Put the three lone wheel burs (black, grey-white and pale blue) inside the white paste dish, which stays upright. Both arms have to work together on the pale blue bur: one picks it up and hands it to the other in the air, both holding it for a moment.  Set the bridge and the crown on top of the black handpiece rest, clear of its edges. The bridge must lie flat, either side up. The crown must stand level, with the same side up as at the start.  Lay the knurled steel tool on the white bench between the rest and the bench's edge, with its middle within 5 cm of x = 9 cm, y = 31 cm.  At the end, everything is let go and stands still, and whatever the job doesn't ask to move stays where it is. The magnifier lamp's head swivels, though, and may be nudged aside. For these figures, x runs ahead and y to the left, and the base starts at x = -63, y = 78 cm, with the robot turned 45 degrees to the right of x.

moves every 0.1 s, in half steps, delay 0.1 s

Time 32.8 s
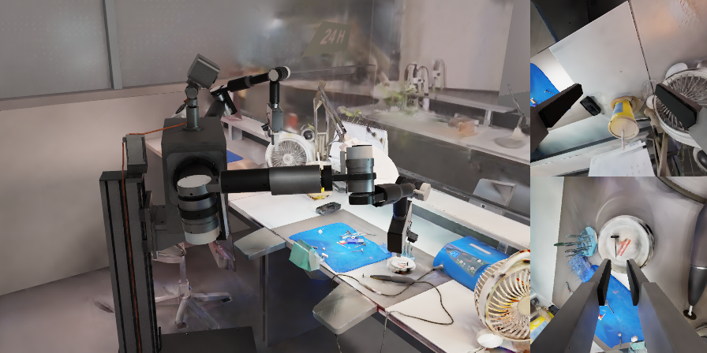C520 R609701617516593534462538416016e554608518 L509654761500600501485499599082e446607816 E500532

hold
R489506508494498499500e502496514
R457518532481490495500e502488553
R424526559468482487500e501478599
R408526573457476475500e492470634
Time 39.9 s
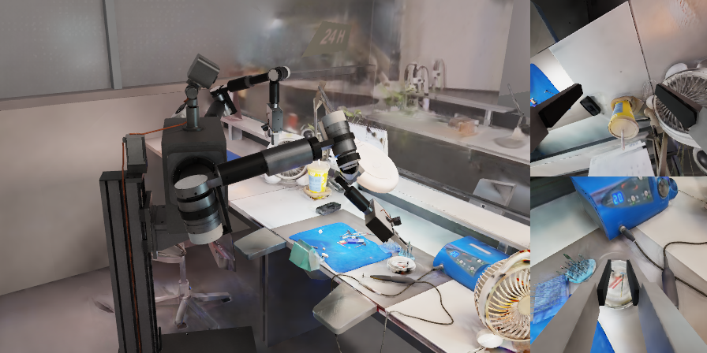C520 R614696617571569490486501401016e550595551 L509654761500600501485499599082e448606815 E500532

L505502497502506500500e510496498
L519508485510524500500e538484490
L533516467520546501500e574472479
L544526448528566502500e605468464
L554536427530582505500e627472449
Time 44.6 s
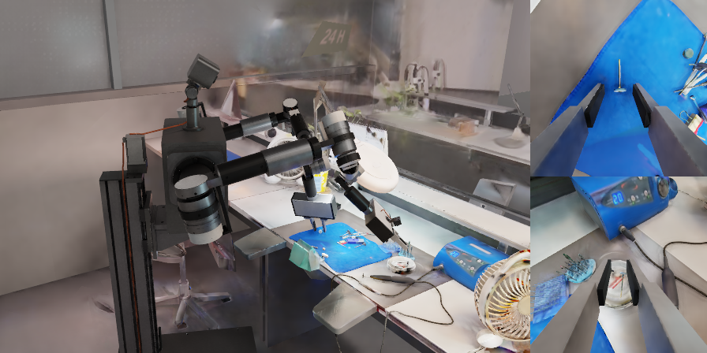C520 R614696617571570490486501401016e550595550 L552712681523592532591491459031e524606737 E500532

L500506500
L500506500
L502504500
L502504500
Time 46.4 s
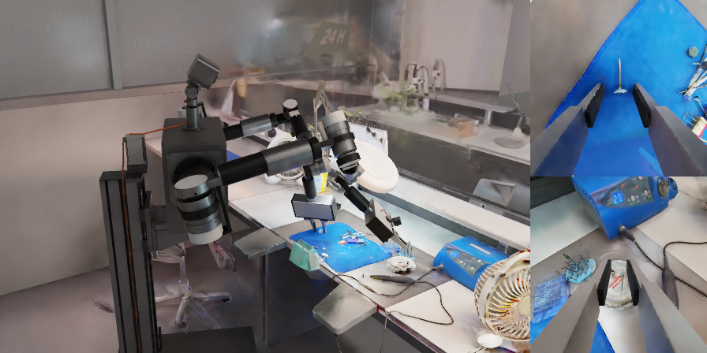C520 R614696617571570490486501401016e550595550 L552713681524592532591491459015e525607737 E500532

L500500500500500500495
hold
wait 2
L500480500500500500504
L500460500
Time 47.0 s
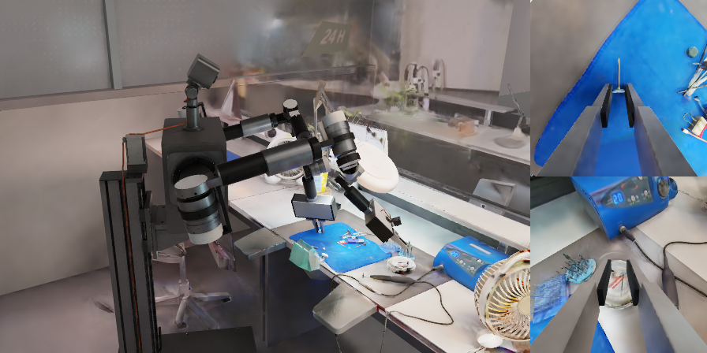C520 R614696617571570490486501401016e550595550 L552712681523592533591491459013e524606740 E500532

L491460521486500496500
L483466542475502494500
L475462545473502494500
L471458542471500492500
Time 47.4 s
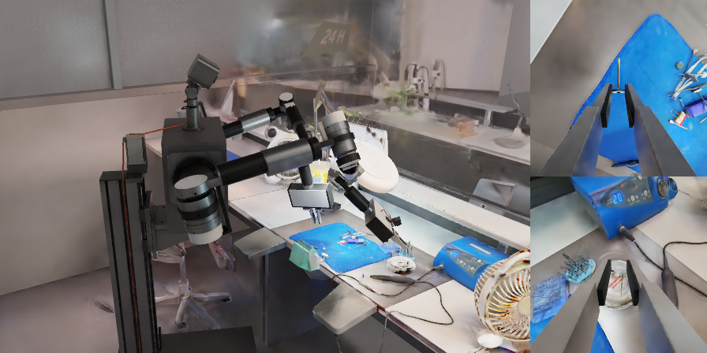C520 R614696617571570490485501401016e550595550 L548704687526595518590483460013e517602756 E500532

L466456537471500490500
L461452532471502490500
L477472519483500493500
L497494508e489512519
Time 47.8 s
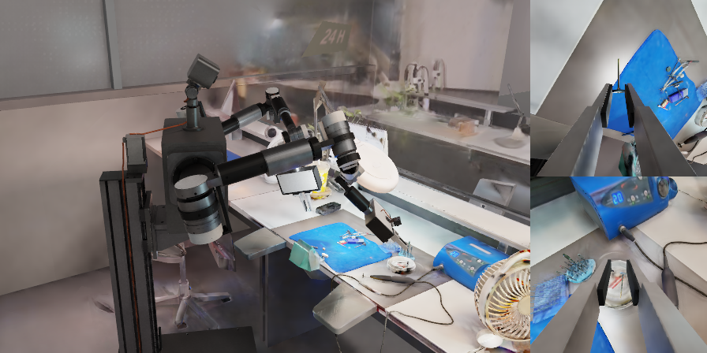C520 R614696618571570490486501401016e550595551 L541695694533594500588469464013e507602777 E500532

Le502510502
hold
hold
hold
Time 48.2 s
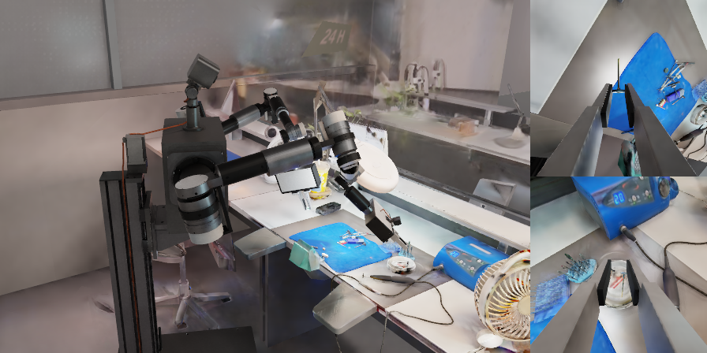C520 R614696618571570490486501401016e550595551 L541695693533594500588469464013e506604779 E500532

L498502498497498504500e500504500
L490510488492490513500e502516502
L481520477484480522500e503532507
L475526466475472531500e500546510
L473526455468464539500e498558516
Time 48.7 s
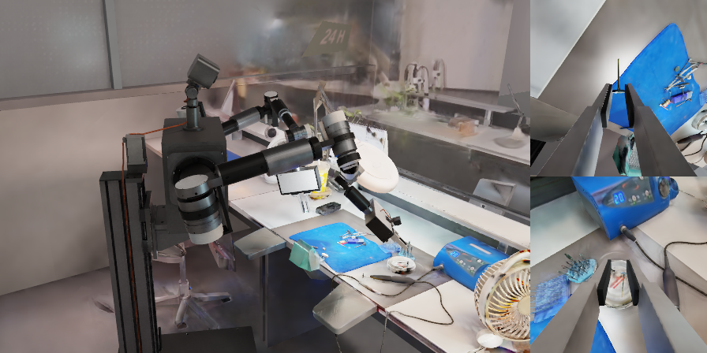C520 R614696618571570490486501401016e550595551 L538699689518598492596480480013e506610780 E500532

L476518446462456547500e496566516
L485508437458452550500e492574515
L500498435456448552500e487578516
L515486442455444554500e483578516
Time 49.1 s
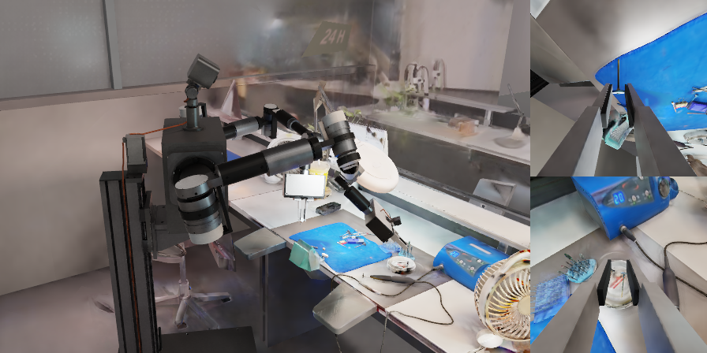C520 R614696618571570490486501401016e550595551 L534700675489592463597518517013e504624783 E500532

L534478451455444554500e479576515
L550476465458446550500e478572513
L562476481461450545500e476564512
L566478494466456539500e476556510
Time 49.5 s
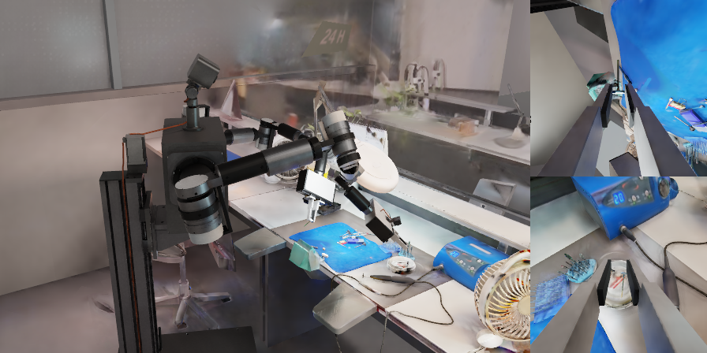C520 R614696618571570490486501401016e550595551 L544694666481567429569561539013e500639786 E500532

L562484506473462532500e478546509
L549490510478472523500e481534507
L527496508488484514500e489520504
L510502504497494506500e496506501
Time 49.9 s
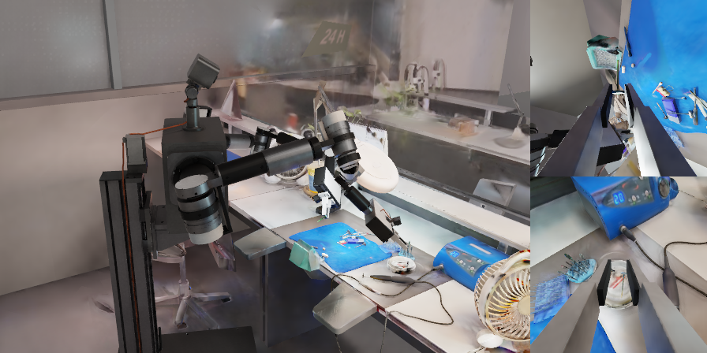C520 R614696618571570490486501401016e550595551 L555692667487552416547578541013e496646787 E500532

L500500500
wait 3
R493504505502498500500e503504496
R474518522506488501500e506512485
R448532549514474502500e512524472
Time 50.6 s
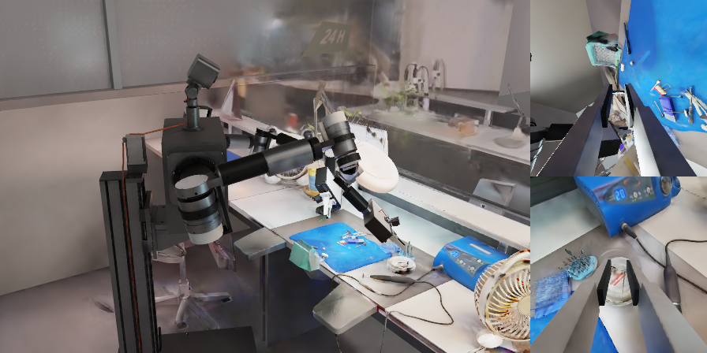C520 R611698620571570494490502401016e551597549 L555691667487552415547579541013e496647787 E500532

R421536569522464503500e517534458
R392530584529458507500e518542448
R364514594535452507500e517546444
R344490595539450508500e513550441
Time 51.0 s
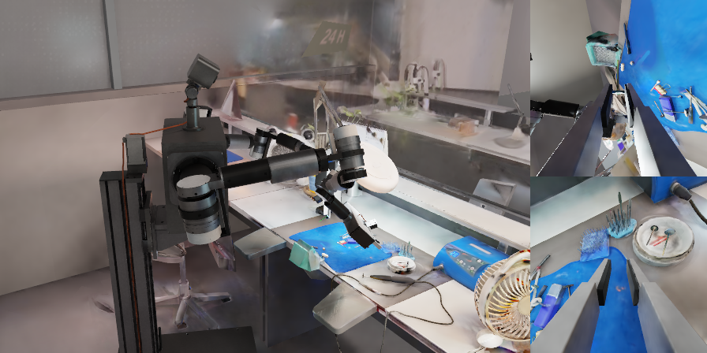C520 R588703639565569533522524406016e554605539 L555691667487552415546579541013e496647787 E500532

R335466588543452509500e511550441
R339446570541456508500e507544444
R357438549535464507500e503538452
R390444532528472504500e502530464
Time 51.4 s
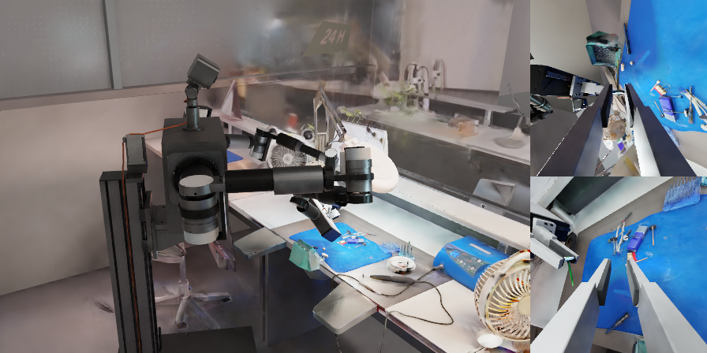C520 R553693655543556571548552430016e556614529 L555691667487552415546579541013e496647787 E500532

R433466516516482502500e501516478
R477488503506496503500e499506492
R496498499
hold
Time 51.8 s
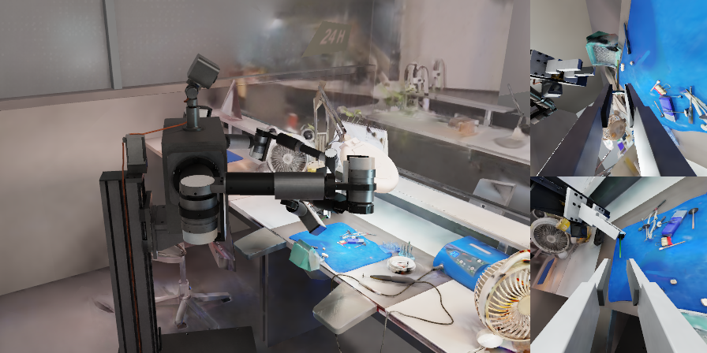C520 R545688657536551578552558437016e556618526 L555691667487552415546579541013e496647787 E500532

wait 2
R514514524e501512518
R538546569e502536555
R539554575e499540561
R515528537e499520530
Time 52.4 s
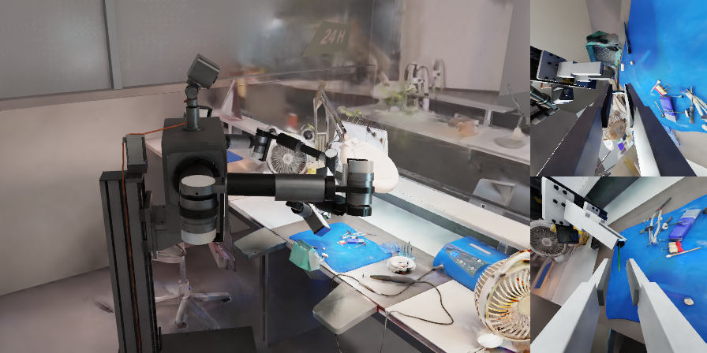C520 R551695667537551578551558437016e556621531 L555691667487552415547579541013e496647787 E500532

R501506506
hold
hold
hold
R500498500500500500484
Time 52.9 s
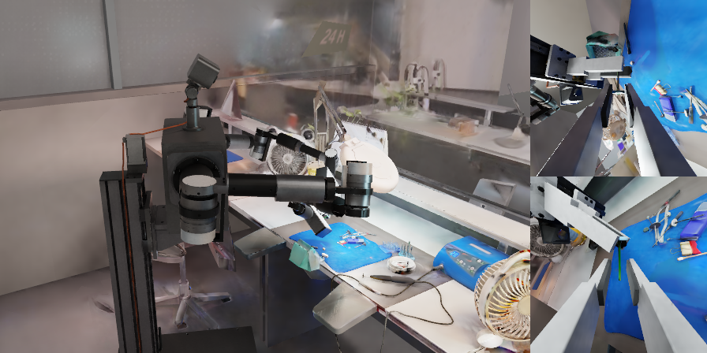C520 R551696668537551578552558437016e556623534 L555691667487552415546579541013e496647787 E500532

R500500500500500500484
hold
hold
hold
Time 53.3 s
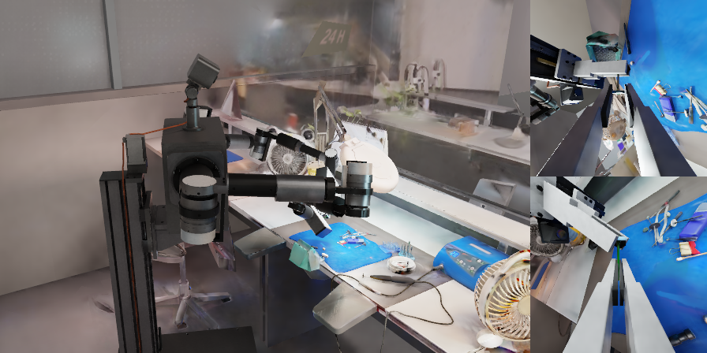C520 R551696668537551578552558437001e556623534 L555691667487552415546579541013e496647787 E500532

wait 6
L500500500500500500514
L500500500500500500510
hold
hold
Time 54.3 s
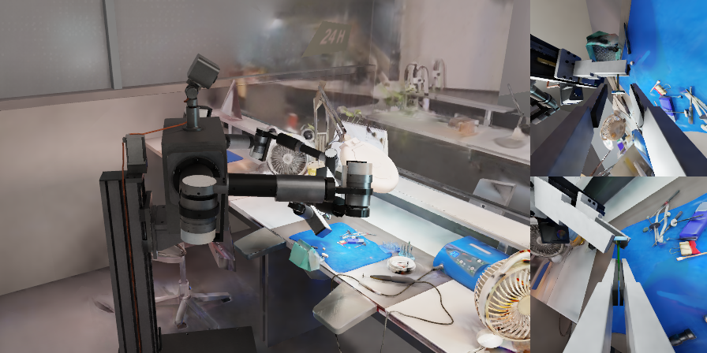C520 R551696668537551578552558437001e556623534 L555691667487552415546579541024e496647788 E500532

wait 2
L503488521
L506474541
L510456552
L511442558
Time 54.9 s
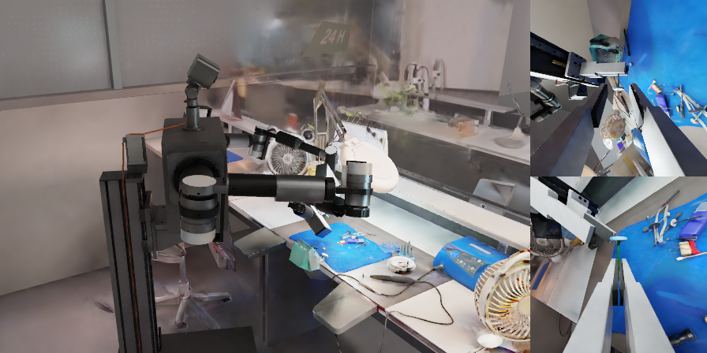C520 R551696668537551578552558437001e556623534 L556687674486552416546579541024e494645790 E500532

L509464534
L505490507
hold
hold
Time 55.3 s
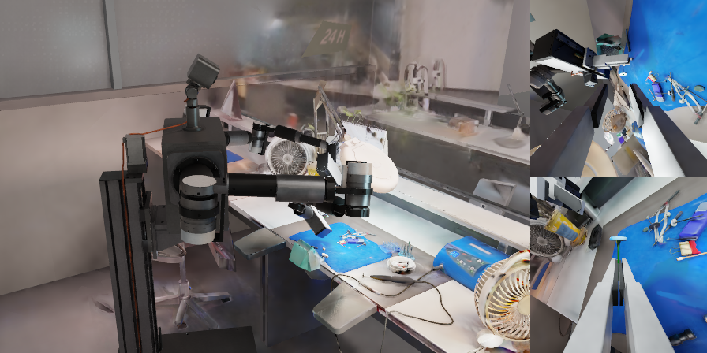C520 R551696668537551578552558437001e556623534 L558681679488552415546578541024e493642792 E500532

hold
R509502495498500498500e500498498
R531510485492504497500e502496490
R559522469486508498500e501492482
R582528454480510497500e500490474
R603530439476512496500e501488468
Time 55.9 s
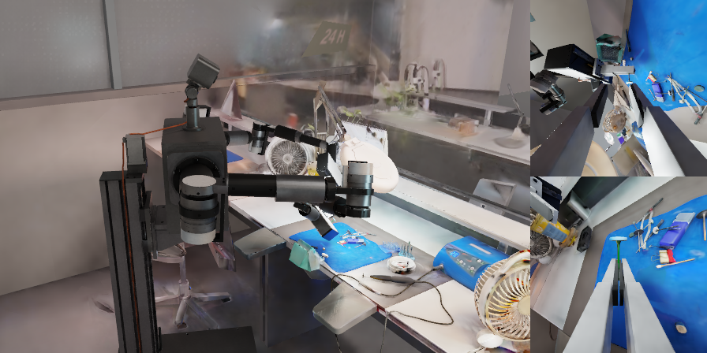C520 R562701662541558570551550430001e556622530 L558681679488552415546578541024e493642792 E500532

R611530426474512498500e500484464
R614526416474512500500e498484459
R613520412477512503500e498484459
R605514411479512505500e496484459
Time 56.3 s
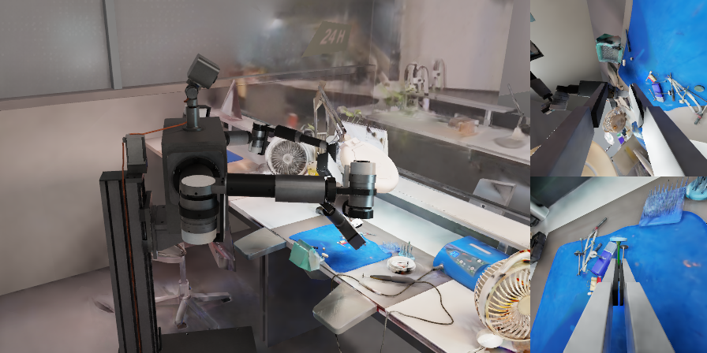C520 R586707645546570554544535417001e556619523 L558681679488552415546578541024e493642792 E500532

R596506414481510505500e496486461
R587500422487508506500e496486463
R575496431491508507500e495486467
R559492442493506505500e496490473
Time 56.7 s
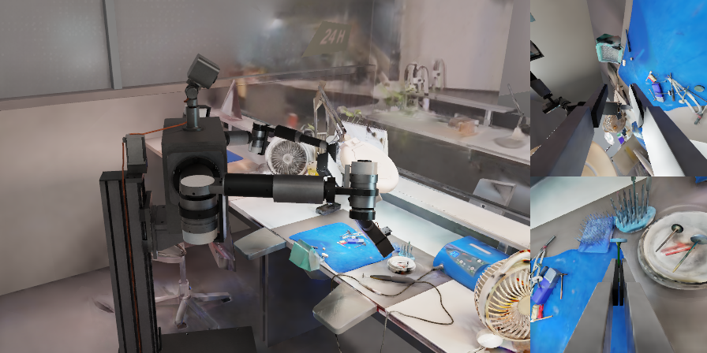C520 R605708628546578543538526411001e555616515 L558681679488552415546578541024e493642792 E500532

R543492458495504503500e495492479
R524494475e498496488
R509496491e499498494
hold
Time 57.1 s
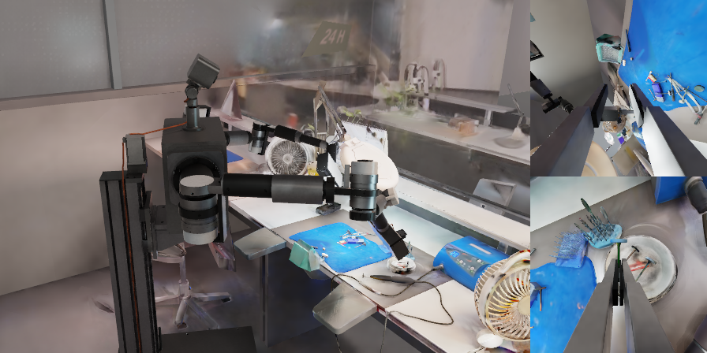C520 R611707622545580540536525410001e555615512 L558681679488552415546578541024e493642792 E500532

hold
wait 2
R500512498e500508502
R500534498e501520504
R500540500e501522506
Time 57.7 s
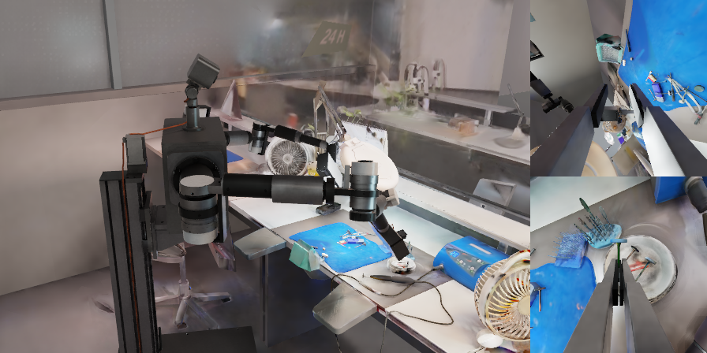C520 R611709622545579540536525410001e555616512 L558681679487552415546578541024e493642792 E500532

R498522500e501512504
R498504500
hold
hold
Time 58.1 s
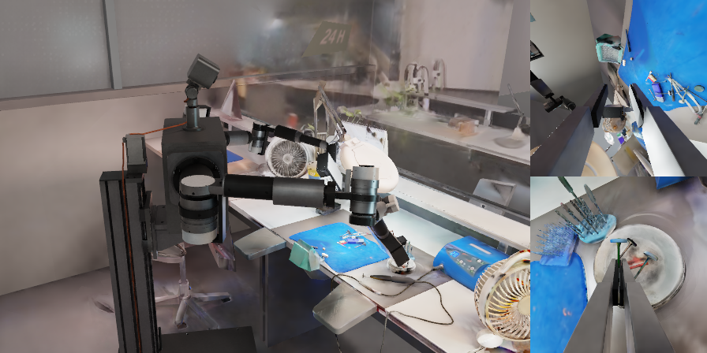C520 R611712621545580540535525410001e555618512 L558681679487552415546578541024e493642792 E500532

hold
R500500500500500500516
R500500500500500500516
hold
hold
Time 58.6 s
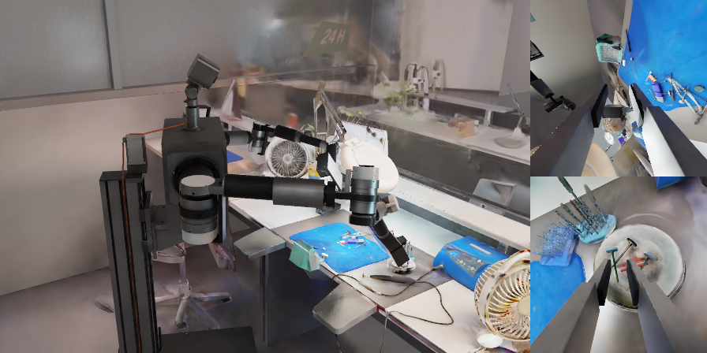C520 R611712621545580540535525410016e555618512 L558681679487552415546578541024e493642792 E500532

hold
hold
R500480500
R500462500
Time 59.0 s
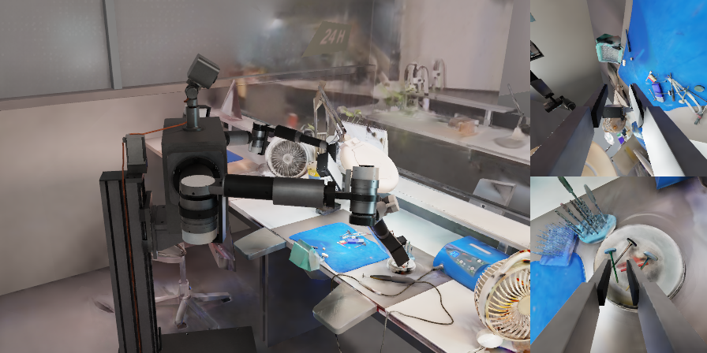C520 R611711621545580540535525410016e554617510 L558681679487552415546578541024e493642792 E500532

R515444470
R528432439
R535426431
R533426430
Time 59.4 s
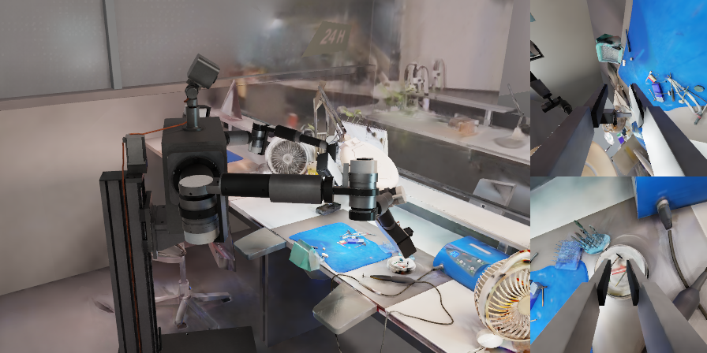C520 R615698612545580540536525410016e552611504 L558681679488552415546578541024e493642792 E500532

R518458460
R508488489
hold
hold
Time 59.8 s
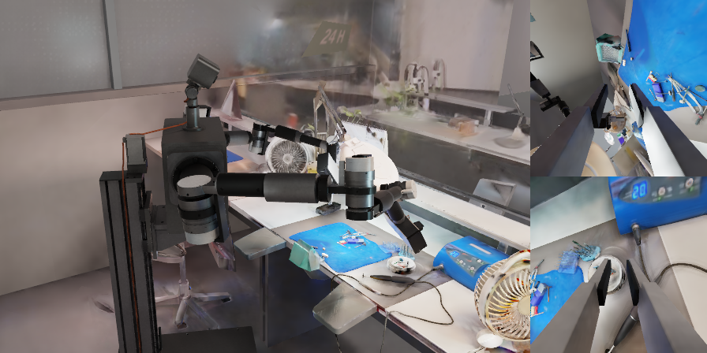C520 R618692606546579540535525410016e550608497 L558681679487552415547578541024e493642792 E500532

hold
L492492485496498501500e498500500
L472468443486494512500e500498500
L447442399476490527500e505496497
L424428377470488538500e507494497
L408424375470486550500e507494497
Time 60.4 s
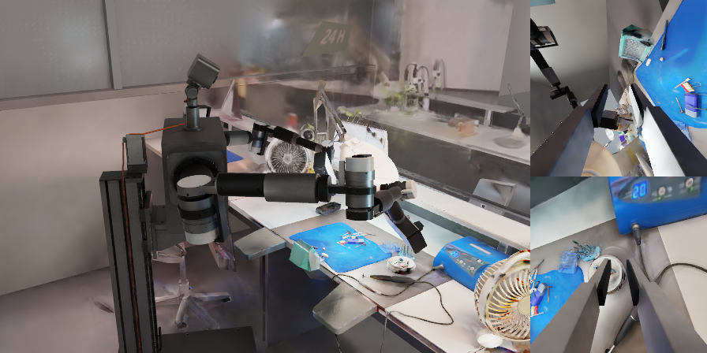C520 R618692606546579540535525410016e550608497 L547670659486534407527592529024e493642792 E500532

L405430390475486557500e505494497
L412444414481488558500e505494497
L432464439489490549500e504496499
L457482465495494530500e502498498
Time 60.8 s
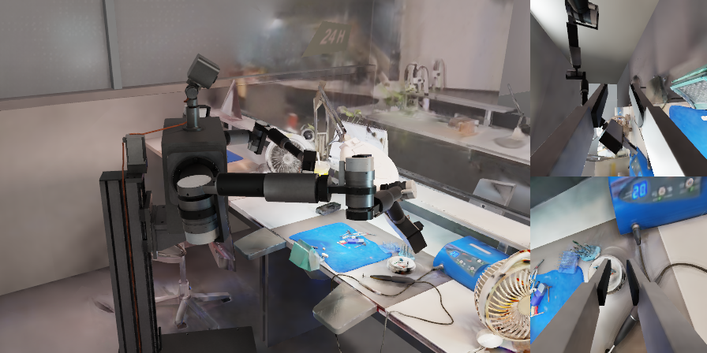C520 R618692606546579540535525410016e550608497 L529657639487513402484597515024e494641791 E500532

L483494489498498512500e500498500
hold
hold
hold
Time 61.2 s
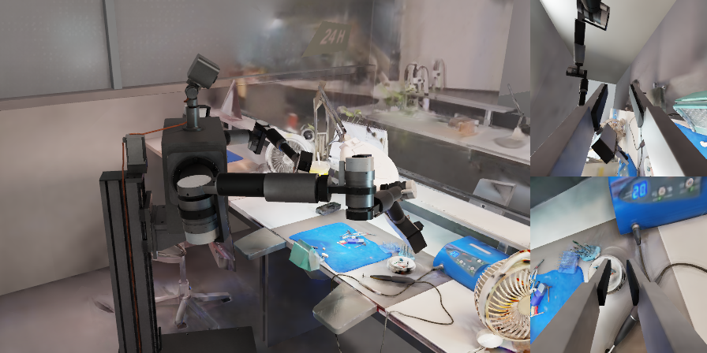C520 R618692606546579540535525410016e550608497 L527656638487512402478596515024e495640791 E500532

hold
L503498494500498502500e505498497
L515494482500494512500e512492490
L527490468502488527500e525486480
L538490453504482537500e535478471
L547496442507476546500e543470460
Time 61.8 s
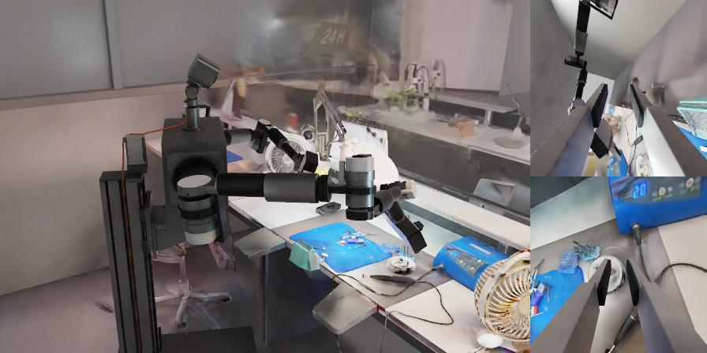C520 R618692606546579540535525410016e550608497 L534655632495512401459590513024e500637786 E500532

L550508437510472556500e548464451
L550526435513470563500e551456443
L548546439516466565500e552450435
L542568450522460566500e549444431
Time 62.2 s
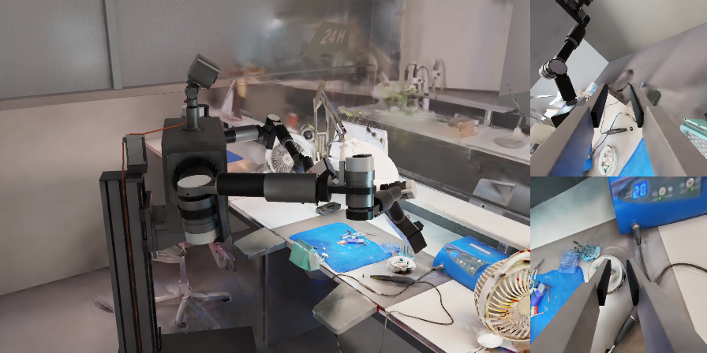C520 R618692606546579540535525410016e550608497 L547661618513524404419559504024e510628775 E500532

L532588464526456567500e545440428
L521602483530454565500e540438423
L514612504533452560500e534438422
L504612527537450552500e528440425
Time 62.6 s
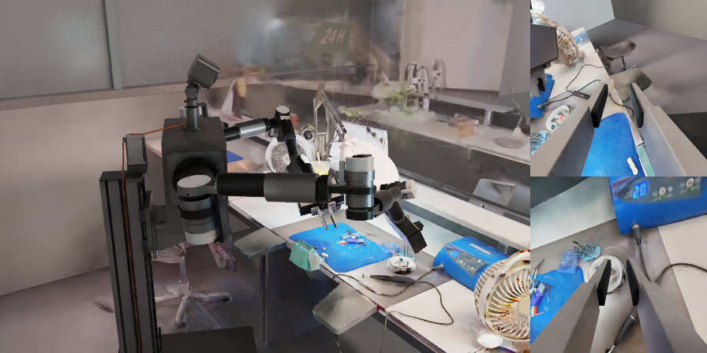C520 R618692606546579540535525410016e550608497 L553684615526555421403513478024e518616760 E500532

L495606546538452542500e521444428
L489592557535454534500e514448433
L488576563532458527500e509456443
L487558559528466518500e505464452
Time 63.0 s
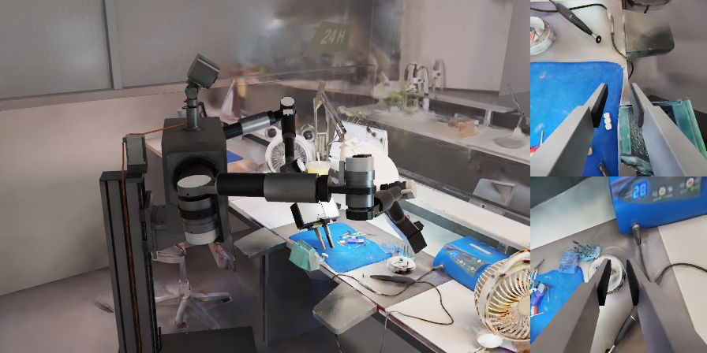C520 R618692606546579540535525410016e550608497 L552705628530582451417498445024e522606746 E500532

L491538547521474511500e503474464
L494520527511486506500e501484480
L497506508504496503500e501494494
hold
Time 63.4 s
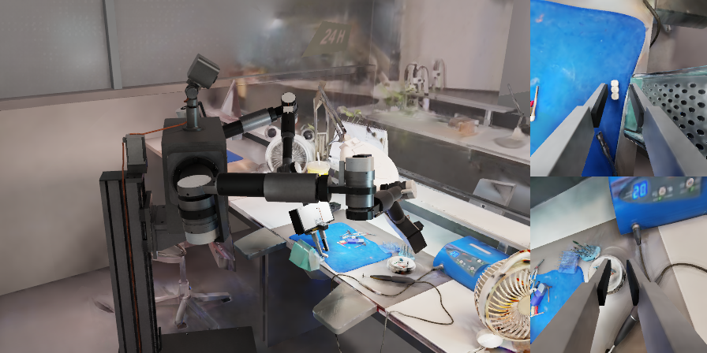C520 R618692606546579540535525410016e550608497 L550711635531588463424499434024e523601741 E500532

hold
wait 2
L504508501500498500500e502508498
L510522502500494500500e505522495
L508526499500494500500e507524493
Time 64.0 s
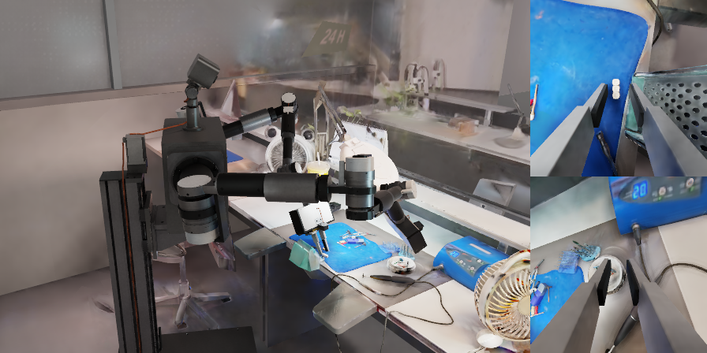C520 R618692606546579540535525410016e550608497 L551712635532588464426499433024e523602740 E500532

L502514498e503512494
hold
hold
hold
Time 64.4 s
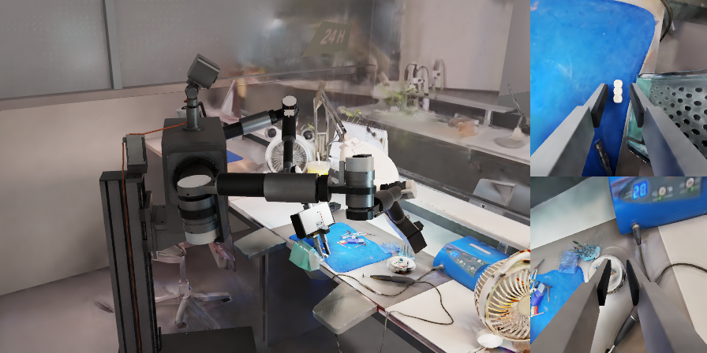C520 R618692606546579540535525410016e550608497 L552714635532588464426500432024e524604739 E500532

hold
Le500498498
L500498500e498492498
L500496500e499492496
Le500496498
hold
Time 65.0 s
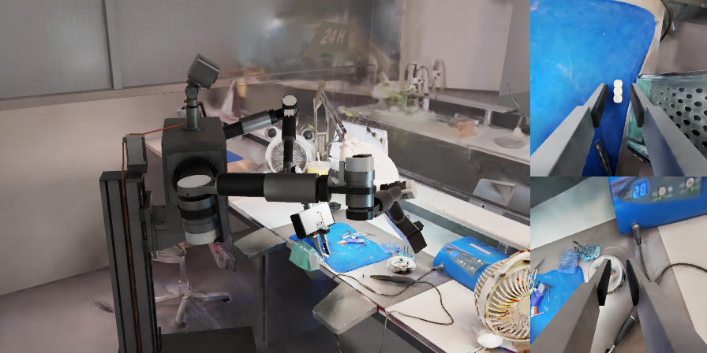C520 R618692606546579540535525410016e550608497 L552714635532588464426499432024e524604739 E500532

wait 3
L500500500500500500484
L500500500500500500484
hold
hold
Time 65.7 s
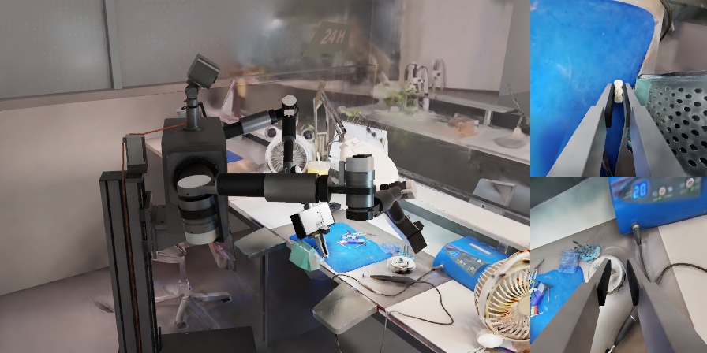C520 R618692606546579540535525410016e550608497 L552714635532588464426499432009e523603739 E500532

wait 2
L500480500
L498460502
L508450526505494493500
L517448549508486487500
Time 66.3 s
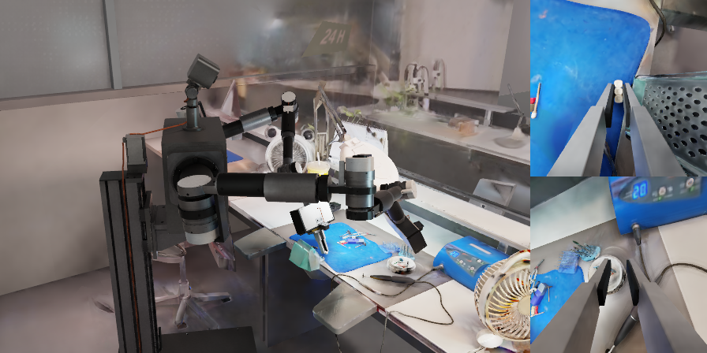C520 R618692606546579540535525410016e550608498 L552708638534588467428502430009e522599740 E500532

L510470530503492492500e493488519
L501490504e498504510
hold
hold
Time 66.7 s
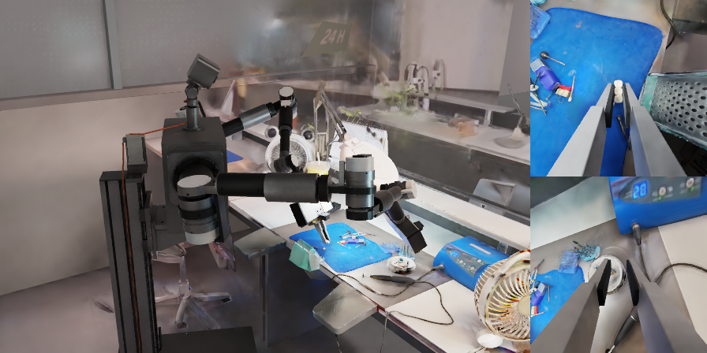C520 R618692606546579540536525410016e550608498 L553703641539587470431506428009e521596743 E500532

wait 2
L508500513500494500500e499498504
L525502546502478502500e495498519
L545502588501458504500e490500537
L558504626497440506500e483500556
